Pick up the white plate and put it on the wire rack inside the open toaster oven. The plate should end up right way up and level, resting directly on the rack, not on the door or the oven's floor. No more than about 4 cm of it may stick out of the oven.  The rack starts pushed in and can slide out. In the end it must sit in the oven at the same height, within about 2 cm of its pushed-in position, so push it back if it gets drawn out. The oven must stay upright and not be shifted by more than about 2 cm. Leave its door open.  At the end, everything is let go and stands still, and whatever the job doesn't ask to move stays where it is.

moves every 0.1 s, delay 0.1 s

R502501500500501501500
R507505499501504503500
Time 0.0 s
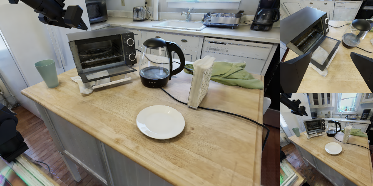C534 R443531407541565564585500447086

R515509499503508505500
R522513498505513507500
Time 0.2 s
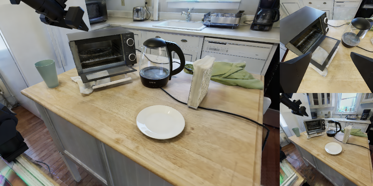C534 R446532407542565563582503443086

R528518495507517509500
R534523492509520511500
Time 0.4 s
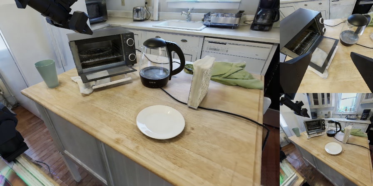C534 R451536406545565562575511434086

R539526489510523512500
R541529485512525513500
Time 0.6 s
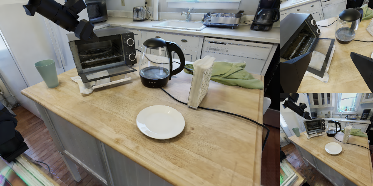C534 R459541404549565558562521424086

R543531479513527514500
R544534474515528515500
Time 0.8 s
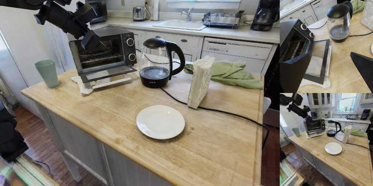C534 R467547400554564554545533417086

R543536469516530514500
R540537464517531513500
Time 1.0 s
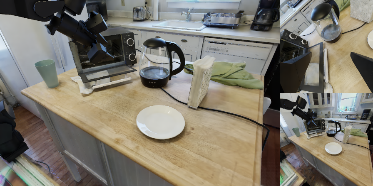C534 R476555394558564550523546414086

R537536459519531513500
R534536456519531512500
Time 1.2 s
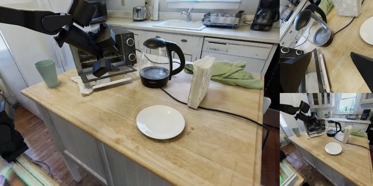C534 R483562386563564543499557418086

R529536454519530511500
R523534454519529510500
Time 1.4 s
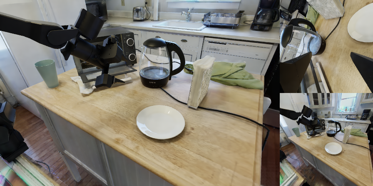C534 R489569377567564538478566428086

R518532453519528508500
R514529455518526507500
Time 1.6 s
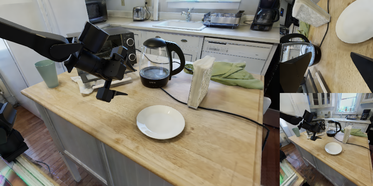C534 R493576367570563532460572443086

R509527459516524506500
R506523462514521505500
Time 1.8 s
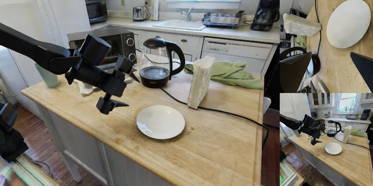C534 R495581359573563527449576459086

R503520468512518504500
R501516474511515503500
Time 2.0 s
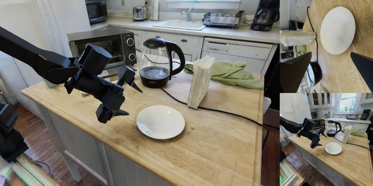C534 R495585352574563522442577473086

R500511481508511501500
R500507489504506501500
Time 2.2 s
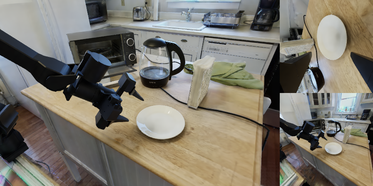C534 R495588348575563520440578483086

R500503495
hold
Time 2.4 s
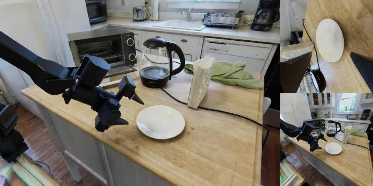C534 R495588347575563519439578485086

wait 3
R504503501
R507505501
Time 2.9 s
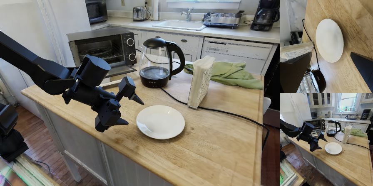C534 R495589347575563519439578485086

R509505501
R509504501
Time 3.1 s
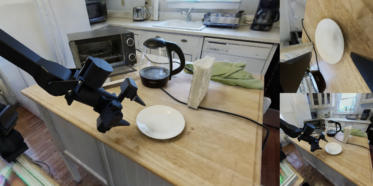C534 R497590348575563519439578485086

R508504502
R507504502
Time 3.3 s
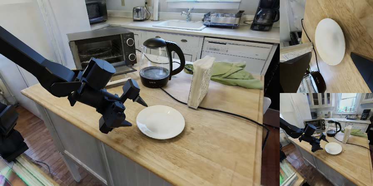C534 R499591348575563519439578485086

R506503501
R505503500
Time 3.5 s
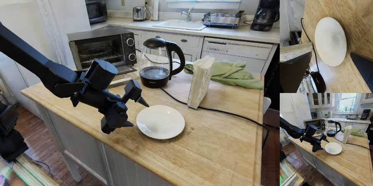C534 R500592348575563520439578484086

R505502500
R504501500
